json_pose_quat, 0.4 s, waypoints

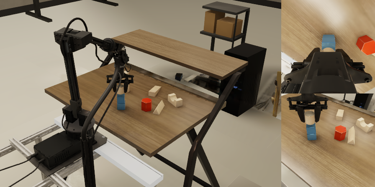R 239 56 86, -1 0 -100, 69 -73 0, 28. Camera -511 -773 680, 63 61 -48, 69 -72 0
{"arm": {"position": [0.239, 0.056, 0.086], "rotation": [0.001, 0.929, 0.370, -0.004], "gripper": 0.028}}

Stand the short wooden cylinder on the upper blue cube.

{"arm": {"position": [0.241, 0.057, 0.077], "rotation": [-0.001, 0.929, 0.369, -0.005], "gripper": 0.000}}
